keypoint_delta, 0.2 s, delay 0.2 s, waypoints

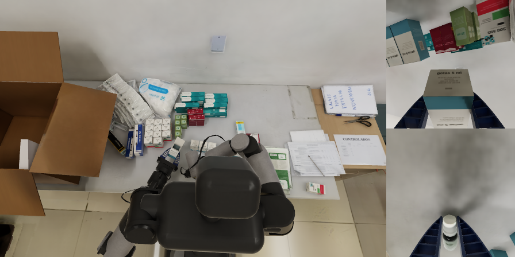R 79 1200 242, 26 97 4, -16 0 99, 22. L -119 1078 342, 41 16 90, -88 -20 44, 50. Camera 1218, -1 91 41, 100 1 0

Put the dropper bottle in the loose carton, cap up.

R500497500498500507501500493 L501500499507502498494499504
